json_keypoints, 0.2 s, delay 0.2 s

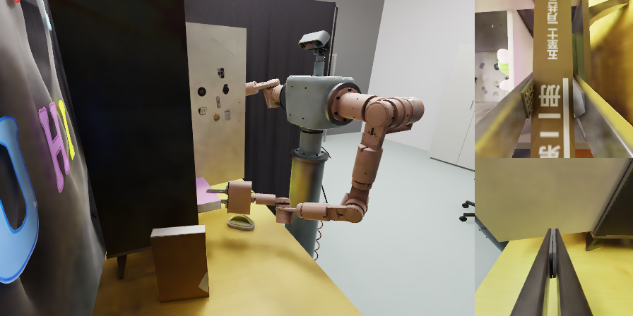R 431 -366 246, 0 94 -34, 100 0 0, 0. L 512 6 207, 90 -44 2, 4 3 -100, 35. Camera 718 923 724, -32 -88 -34, -94 34 0
{"right": {"points": [430.9, -478.4, 286.5, 421.2, -365.5, 245.7, 441.2, -365.5, 245.7]}, "left": {"points": [404.1, 58.7, 204.2, 513.1, 7.1, 179.7, 510.9, 5.5, 234.2]}}

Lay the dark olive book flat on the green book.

{"right": {"points": [430.7, -478.4, 286.6, 421.2, -365.5, 245.6, 441.2, -365.6, 245.6]}, "left": {"points": [496.6, 76.3, 206.2, 600.6, 16.7, 194.8, 600.8, 16.6, 214.8]}}
